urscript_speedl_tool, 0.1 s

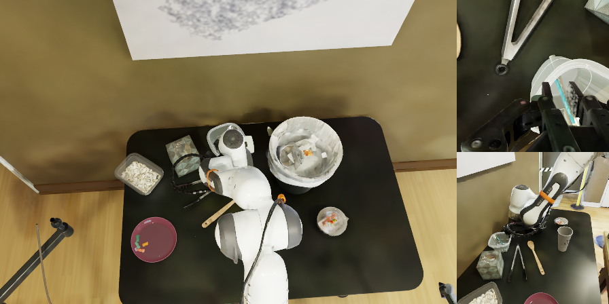R -10 1452 739, -6 95 31, -79 -24 57, 23. Camera 1602, 0 89 46, 100 0 0

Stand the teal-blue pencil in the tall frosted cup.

speedl(in_tool([-0.104, 0.033, 0.014, 0.07, -0.09, -0.20]), a=5)
rq_move(187)
